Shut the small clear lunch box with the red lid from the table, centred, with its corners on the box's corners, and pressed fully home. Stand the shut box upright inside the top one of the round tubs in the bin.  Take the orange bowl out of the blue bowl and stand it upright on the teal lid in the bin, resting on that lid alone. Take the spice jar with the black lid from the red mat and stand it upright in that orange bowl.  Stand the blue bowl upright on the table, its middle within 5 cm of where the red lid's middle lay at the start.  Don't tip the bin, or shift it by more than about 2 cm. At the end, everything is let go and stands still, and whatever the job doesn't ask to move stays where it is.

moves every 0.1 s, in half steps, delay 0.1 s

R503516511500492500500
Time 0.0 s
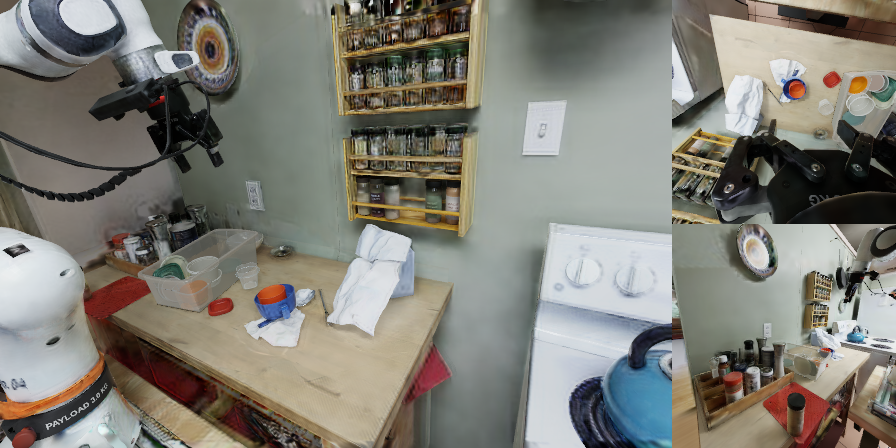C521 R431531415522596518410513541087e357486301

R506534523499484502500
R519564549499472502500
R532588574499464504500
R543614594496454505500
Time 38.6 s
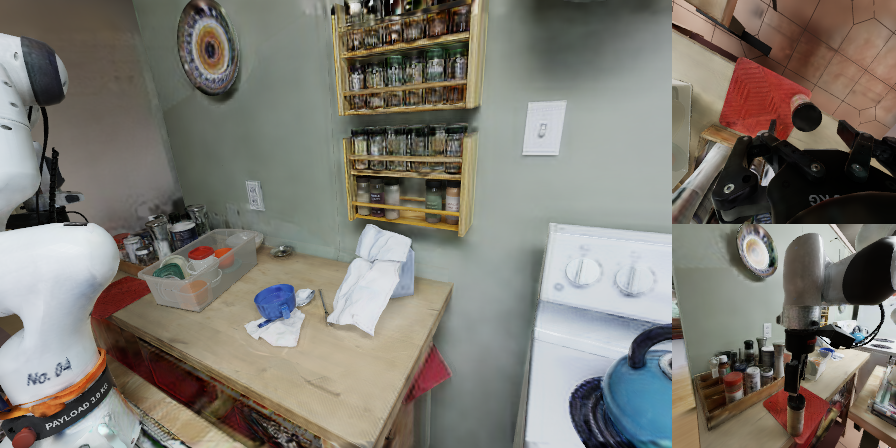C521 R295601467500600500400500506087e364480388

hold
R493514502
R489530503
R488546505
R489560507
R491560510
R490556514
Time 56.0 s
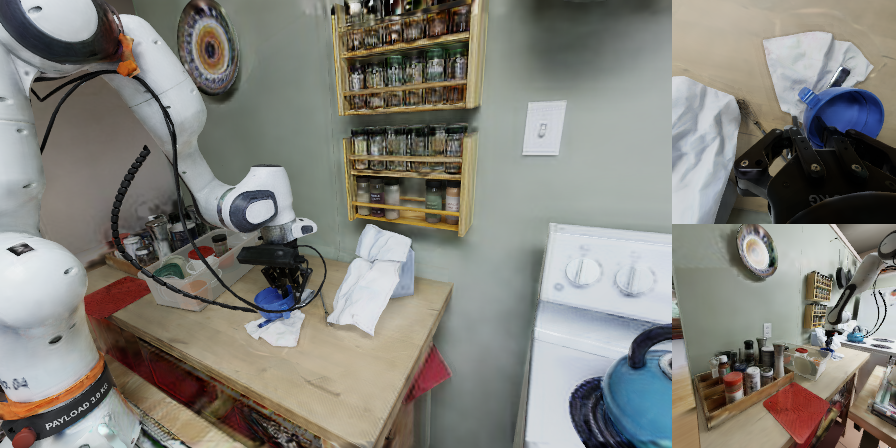C521 R462622430503600499407503536029e406472374

R499496498
R499496498
R499496498
R499496498
R499496498
R499496498
R499496498500500500470
R498496499500500500470
R498496499500500500472
R498496499500500500482
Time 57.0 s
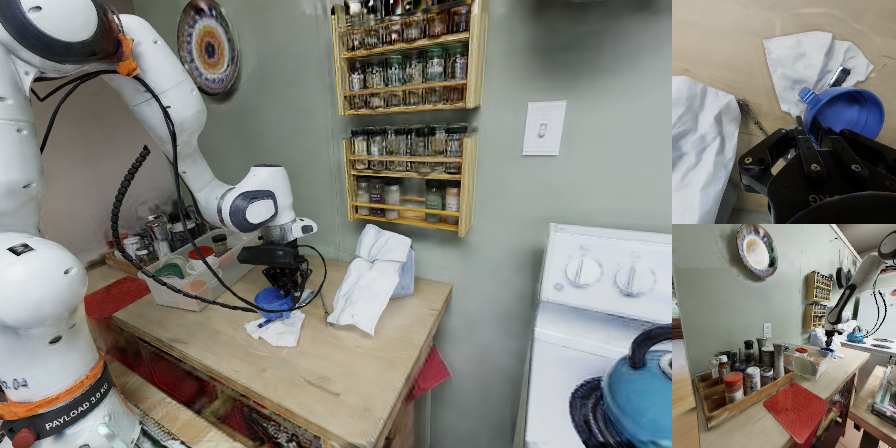C521 R462622430503600499407503536008e406472374

R497496497500500500491
R497498497
R497498497
R497500497
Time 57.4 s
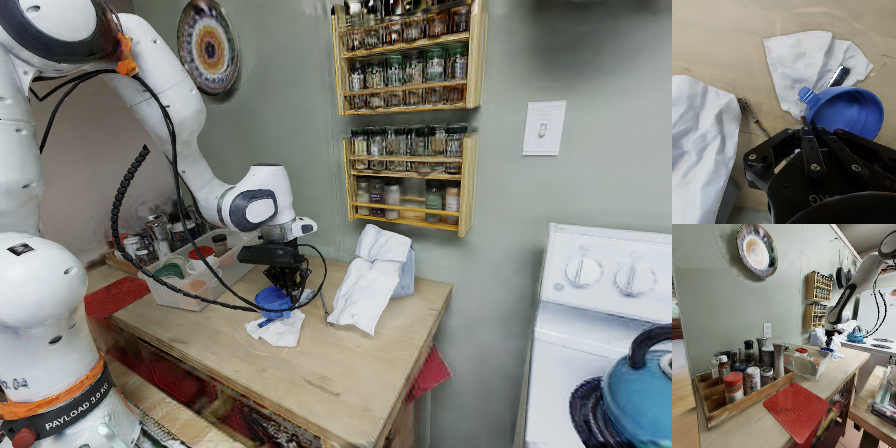C521 R462621430503600499407503536004e406472373

R497500497
hold
hold
hold
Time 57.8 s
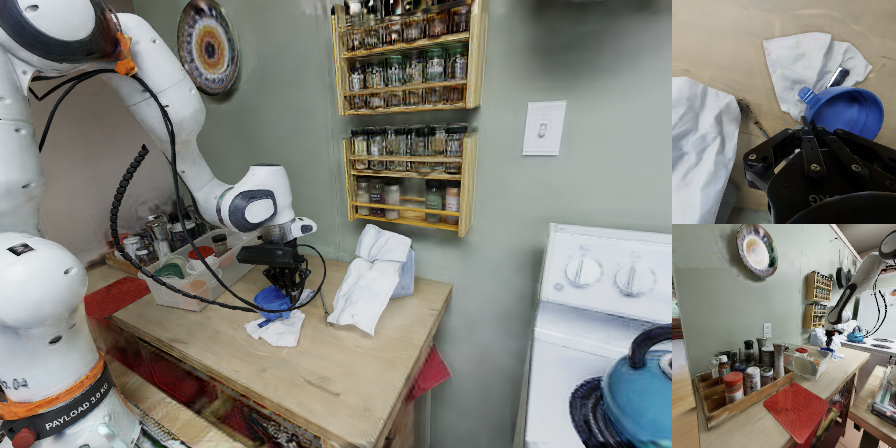C521 R462621430503600499407503536004e405472373

hold
hold
R500480500
R500462500
R480448503499500502496
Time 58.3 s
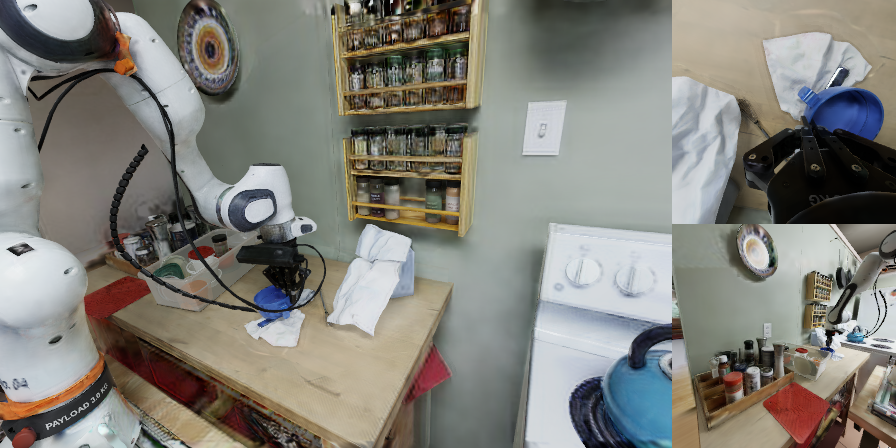C521 R462620430503600500407503536004e404471371

R462440503501500504496
R415448512500500506496
R373462519502500509496
R345484525503502511496
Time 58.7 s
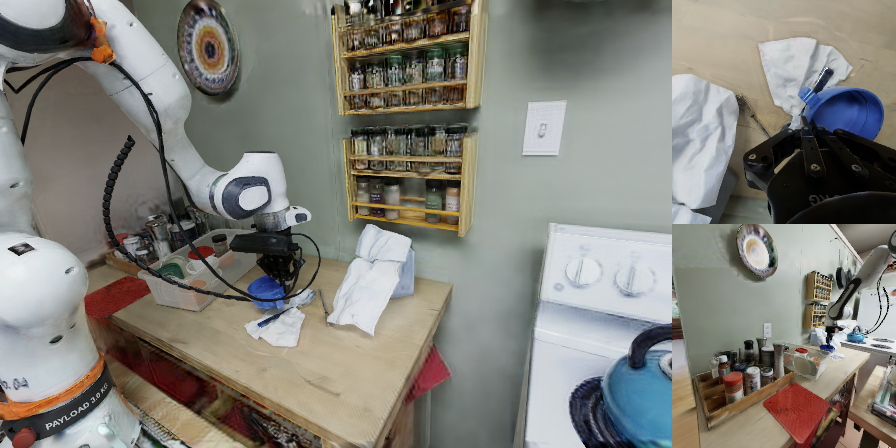C521 R454613432501600501406501534004e400469366

R336500527503504511496
R361520519503504511496
R391536516503506511496
R438546511504508507496
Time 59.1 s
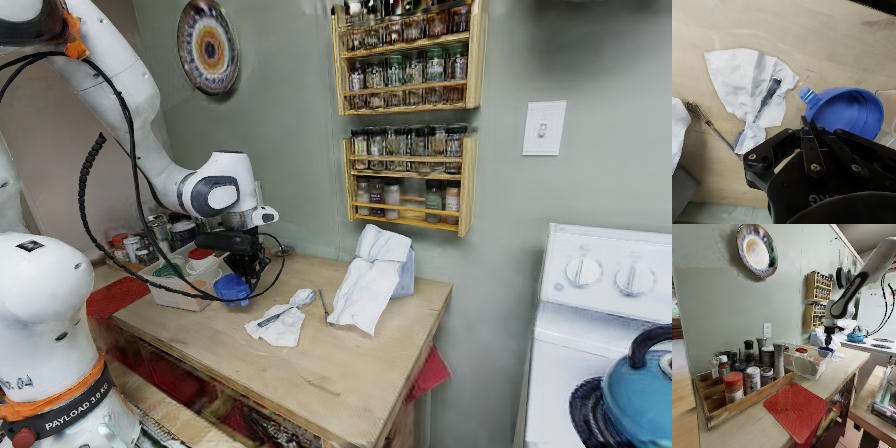C521 R431614435494600502406494533004e395467363

R472554510505506506496
R493546508503504503496
R503536511
R505526512
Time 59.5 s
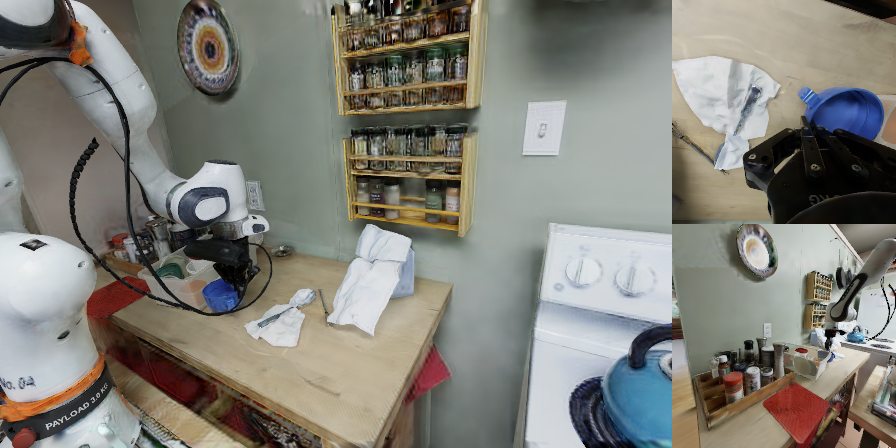C521 R427619435491600503407491535004e394468365

R504518514
R506514516
R506512516
R504512514
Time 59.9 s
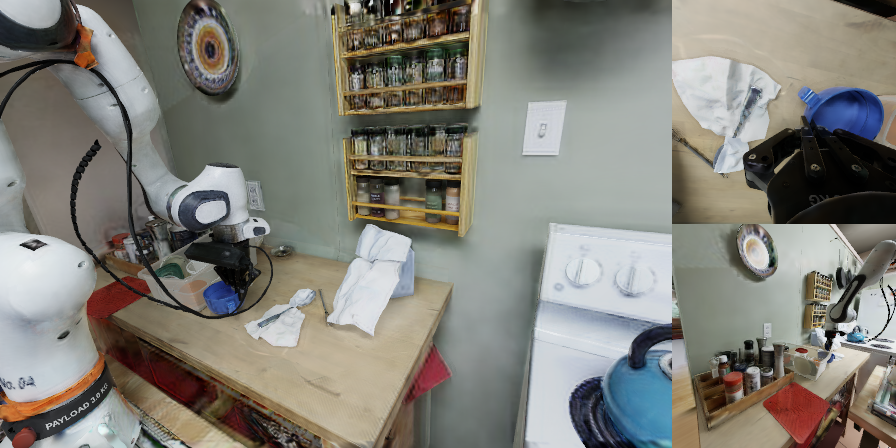C521 R428620435492600504407491535004e395468367

R503510511
R500506508
R500502506
hold
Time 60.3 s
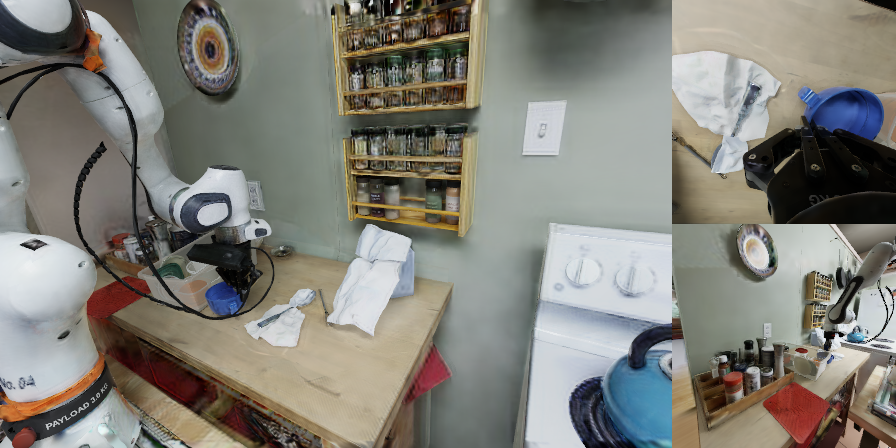C521 R428621437492600504407491535004e396469369

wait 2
R499498498
R499498498
R499498498
R499498498
R499498498
R499498496
R499508498502500499496
R500520500
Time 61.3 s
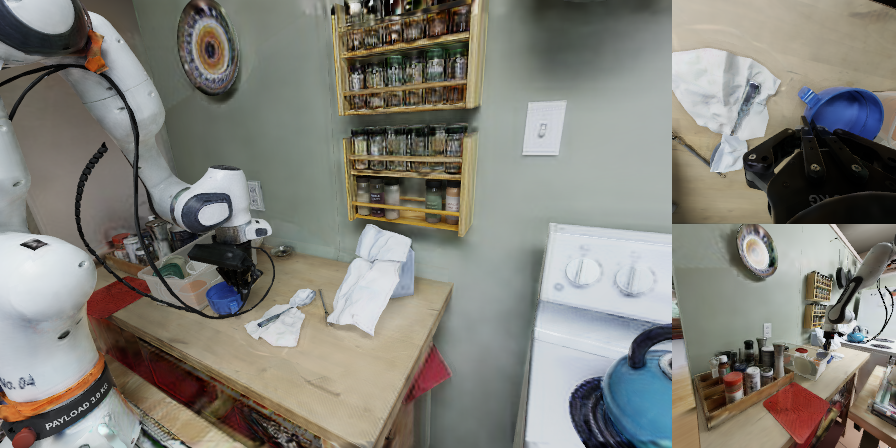C521 R428621437492600504407491535004e396469369

R500526500
R501532498
R501528498
R501520498
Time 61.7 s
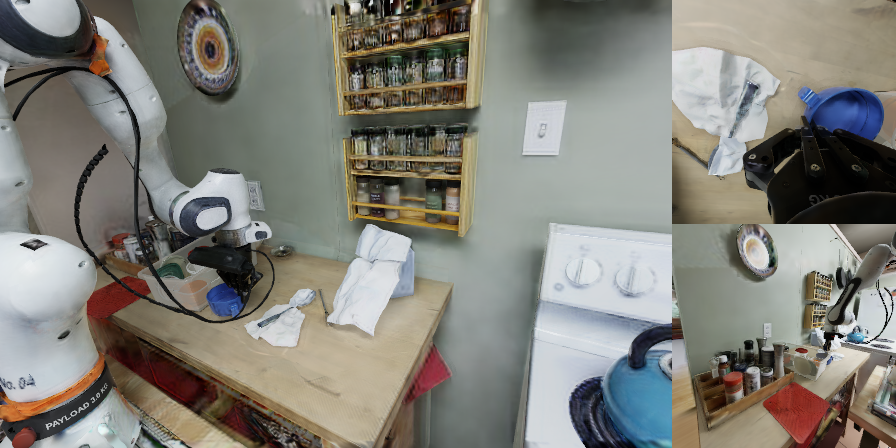C521 R428624437492600505407491536004e397470371

R502512501502500499538
R502506501502500499538
R502506501501500498538
R501506498500498500533
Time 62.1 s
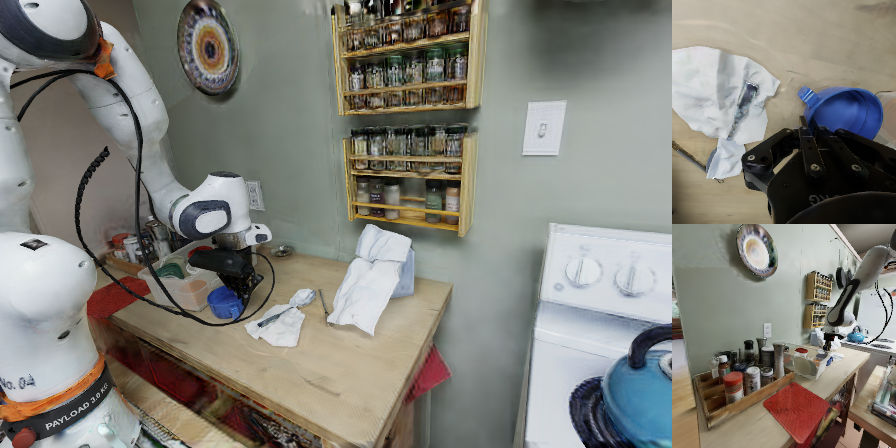C521 R428624437492600506407491536016e397470372

R501506498500498500525
R501506498500500500516
R503504497500500500507
hold
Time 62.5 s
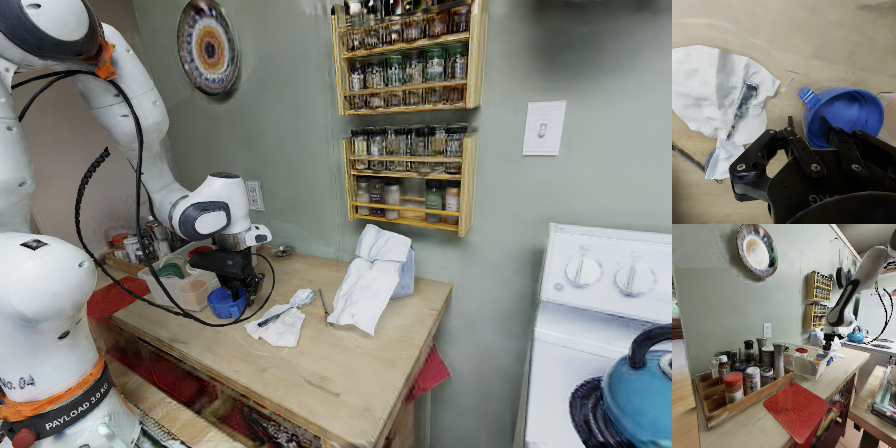C521 R428625437492600506407491535041e397470373

hold
hold
hold
hold
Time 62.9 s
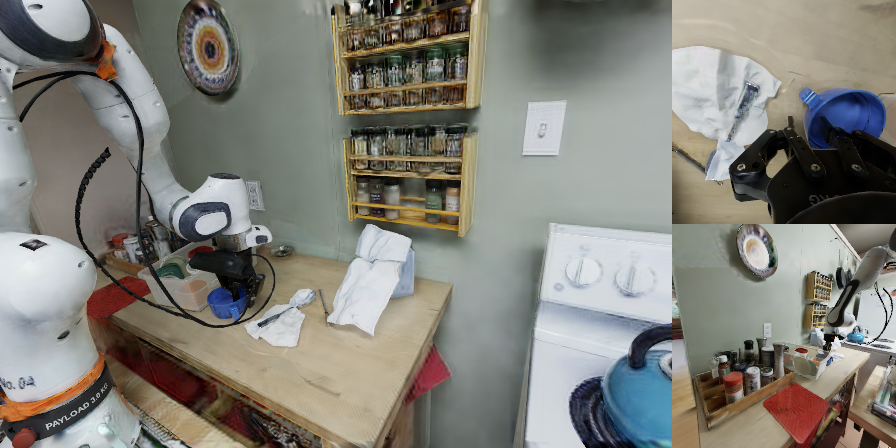C521 R428625437492600506407491535041e397470373

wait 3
R499476502499500498500
R499452502
R500404500495500494500
R497360495492502493500
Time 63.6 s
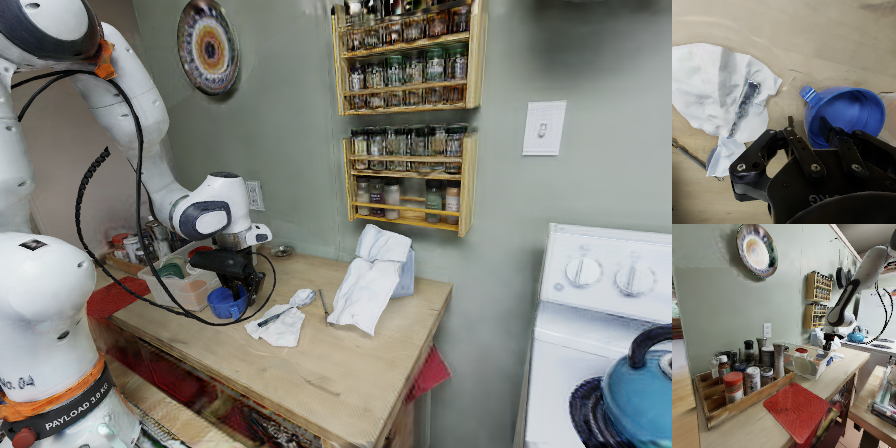C521 R429623438493600506406492534041e396469369

R498338491490504491540
R500330487491504489540
R502358480493506489540
R502388478492506491534
